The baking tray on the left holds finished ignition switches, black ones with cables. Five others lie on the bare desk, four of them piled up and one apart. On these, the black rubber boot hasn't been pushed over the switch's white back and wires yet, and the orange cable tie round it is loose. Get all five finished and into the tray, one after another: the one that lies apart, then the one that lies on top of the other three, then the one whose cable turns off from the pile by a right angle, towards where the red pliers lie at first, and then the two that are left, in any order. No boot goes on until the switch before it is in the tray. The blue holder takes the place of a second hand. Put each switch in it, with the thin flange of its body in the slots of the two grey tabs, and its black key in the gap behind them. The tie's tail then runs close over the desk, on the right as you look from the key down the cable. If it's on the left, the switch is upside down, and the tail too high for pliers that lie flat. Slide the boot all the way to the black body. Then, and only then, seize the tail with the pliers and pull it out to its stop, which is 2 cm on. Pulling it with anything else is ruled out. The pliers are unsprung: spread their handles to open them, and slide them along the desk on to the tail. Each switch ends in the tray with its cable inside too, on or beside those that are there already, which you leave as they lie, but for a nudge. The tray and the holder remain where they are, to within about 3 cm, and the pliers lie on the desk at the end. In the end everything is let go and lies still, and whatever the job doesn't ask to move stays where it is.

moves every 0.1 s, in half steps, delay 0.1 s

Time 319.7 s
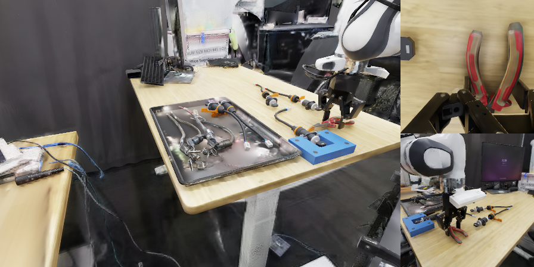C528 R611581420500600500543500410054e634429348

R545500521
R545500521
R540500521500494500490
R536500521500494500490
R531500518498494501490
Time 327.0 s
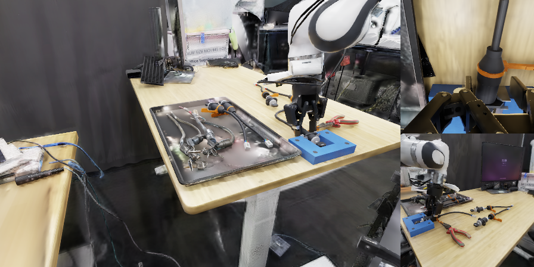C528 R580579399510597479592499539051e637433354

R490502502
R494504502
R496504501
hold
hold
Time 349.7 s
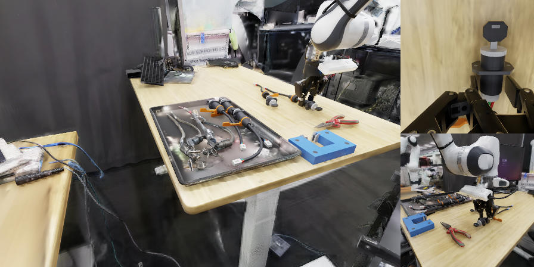C528 R604579461497600507407500463040e637445366

R500498500500498500460
R500498500500500500464
R500498500500500500473
R500498500500500500473
R500498500500500500473
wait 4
R500454500498500501490
R500408500496500500490
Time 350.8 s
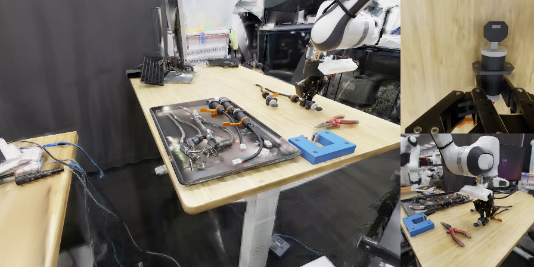C528 R604579461498600507407500463027e637444366

R499366498493500498490
R498338494491500499490
R488344468489498500490
R479362440489496500490
R470412415492496501490
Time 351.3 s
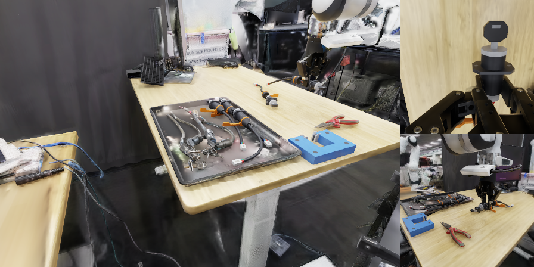C528 R604557462500600506407502464027e636436358

R467454397492496501490
R467484386494496500490
R481496411494498502490
R478494414
R474492416
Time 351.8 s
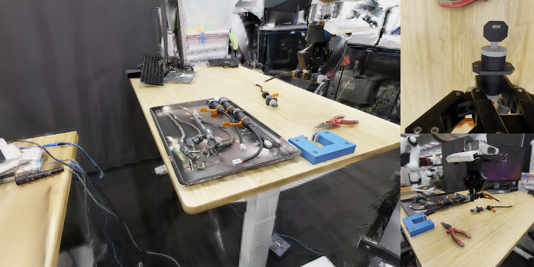C528 R597550447501600502408502461027e634428346

R467490408
R474488426
R473486423502502499490
R469486420
R463488409
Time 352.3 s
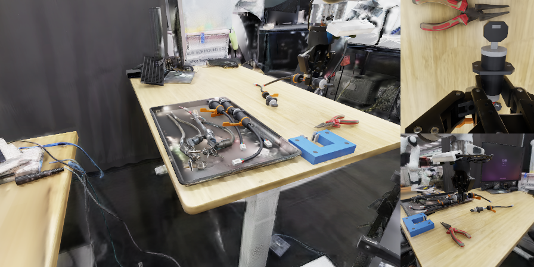C528 R593550434501600502408502461027e632424338

R471488430
R474486426
R473486423
R466488412
R474488431
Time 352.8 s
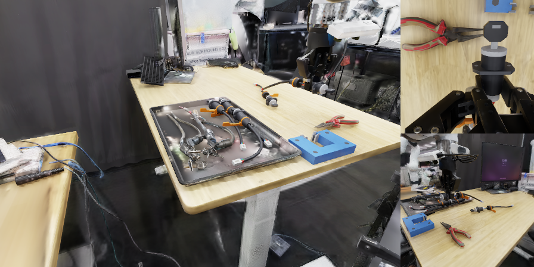C528 R587550421501600502408502461027e629421329

R472488427
R471490423
R465492413
R472492433
R478510442
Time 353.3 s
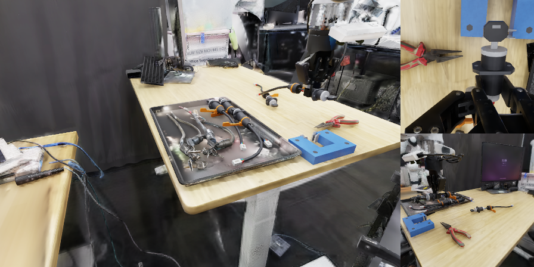C528 R581551407501600501408501461027e627419320

R481530451
R486530465
R489540476
R490544491
R489548498
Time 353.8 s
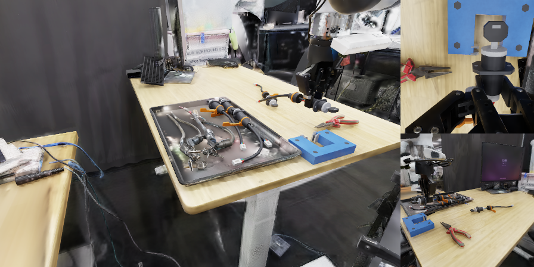C528 R580556399501600503408502462027e626419317

R488538502
R489534504
R490528506
R492526507
R492524507
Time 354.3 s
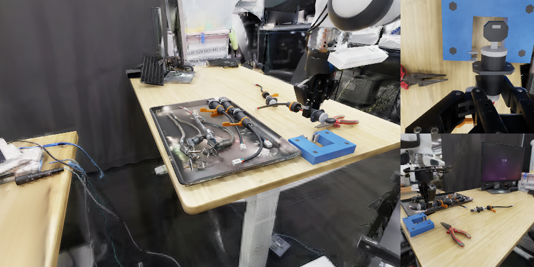C528 R579562398501600503408502462027e626420322

R495524508
R497524508
R497522510
R497518510
R497512508
